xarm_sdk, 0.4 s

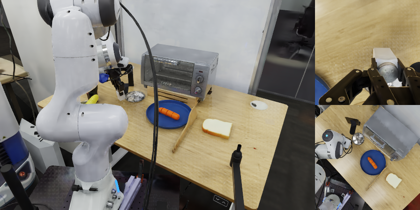R 567 56 80, 11 -11 -99, 76 65 1, 34. Camera -505 -272 736, 82 9 -56, 11 -99 0
arm.set_servo_cartesian([566.8, 56.5, 79.9, 179.3, 8.7, 130.4])
arm.set_gripper_position(323)

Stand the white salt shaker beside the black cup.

arm.set_servo_cartesian([568.2, 104.5, 71.3, 179.9, 2.0, 131.3])
arm.set_gripper_position(0)
